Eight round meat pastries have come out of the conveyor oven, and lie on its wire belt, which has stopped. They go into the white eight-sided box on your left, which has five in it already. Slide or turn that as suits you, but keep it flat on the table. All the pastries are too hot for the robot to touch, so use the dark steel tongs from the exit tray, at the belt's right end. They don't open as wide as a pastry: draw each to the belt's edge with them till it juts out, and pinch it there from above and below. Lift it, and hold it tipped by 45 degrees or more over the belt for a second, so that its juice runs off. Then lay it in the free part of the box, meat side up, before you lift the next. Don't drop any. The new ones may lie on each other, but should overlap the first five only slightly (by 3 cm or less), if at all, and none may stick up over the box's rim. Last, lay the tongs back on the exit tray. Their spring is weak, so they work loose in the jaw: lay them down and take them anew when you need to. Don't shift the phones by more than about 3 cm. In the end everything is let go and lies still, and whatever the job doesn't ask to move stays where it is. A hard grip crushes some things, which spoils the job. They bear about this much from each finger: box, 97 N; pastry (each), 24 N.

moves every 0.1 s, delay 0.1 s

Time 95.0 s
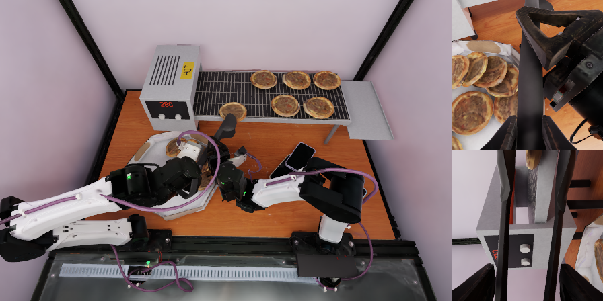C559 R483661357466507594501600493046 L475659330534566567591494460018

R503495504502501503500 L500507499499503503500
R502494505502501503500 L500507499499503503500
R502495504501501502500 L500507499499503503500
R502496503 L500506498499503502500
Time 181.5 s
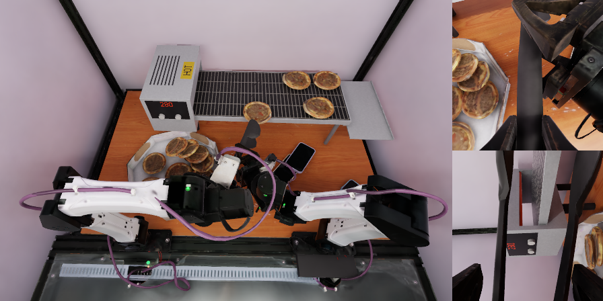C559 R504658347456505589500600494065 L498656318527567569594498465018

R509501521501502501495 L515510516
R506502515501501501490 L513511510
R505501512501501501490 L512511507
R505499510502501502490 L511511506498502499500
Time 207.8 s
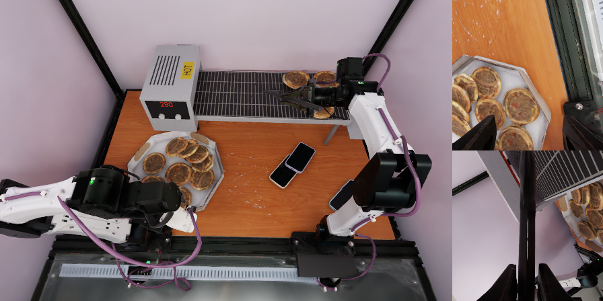C559 R539634379409531527514584448014 L464657296535592517475526407049

R538497510485509504490 L474516512507495513500
R539499510485510504490 L475515511506495512500
R539501509485510504490 L476514511506496512500
R539501508485510504490 L477514511506496512500
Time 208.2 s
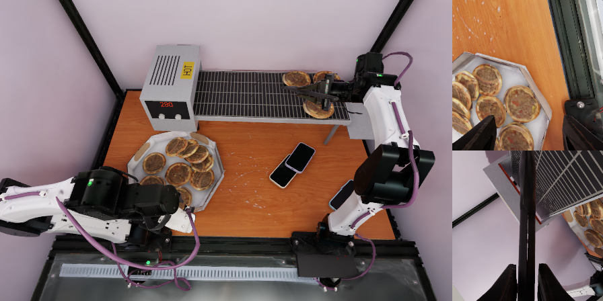C559 R553633385413533536506580441014 L463658296535592518476528407049

R539501508486510504490 L477514511506496512500
R538502507486509504490 L478514511506496512500
R536503505486509504490 L479512510505496511500
R532503503487507505490 L484508507504497508500
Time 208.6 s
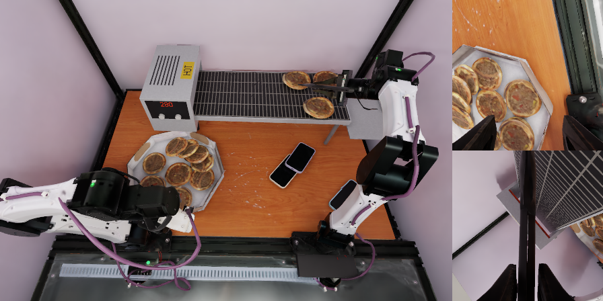C559 R567633390418535544498576435014 L460660297530593521476529407049

R526503500488506505490 L489504505502498505500
R520503498489505505490 L494502502501499503500
R515503496490503505490 L498500501
R510502496491502505490
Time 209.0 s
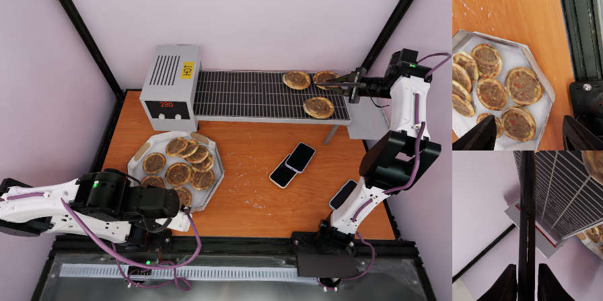C559 R577633393422538549492573432014 L456661299524594524476530408049

R508501497492502505490
R507501496493501505490 L502499499
R506500496493501505490 L502499499
R507500497493501505490 L502499499
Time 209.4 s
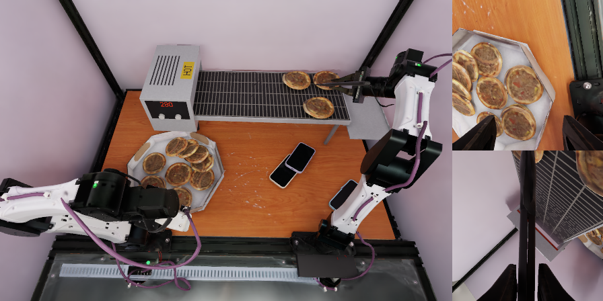C559 R580633394423539551490571431014 L456661299524594525476530408049

R507501497494501505490 L502499499
R505501497494501505490 L502499499
R502501496494500505490 L502499499
R499500495494500505490 L502499499
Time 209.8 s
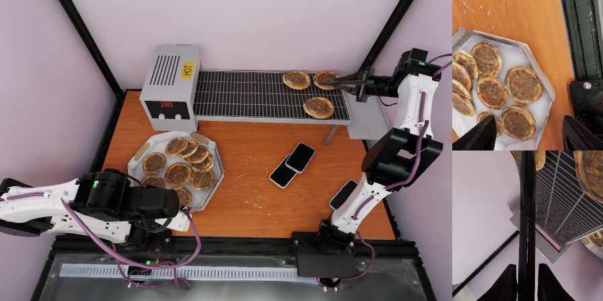C559 R583633394424539552489571431014 L456661299524594525476530408049

R498500495494499505490 L502499499
R497501494494499505490 L502499499
R497501494494499505490 L502499499
R497501494495499505490 L502499499
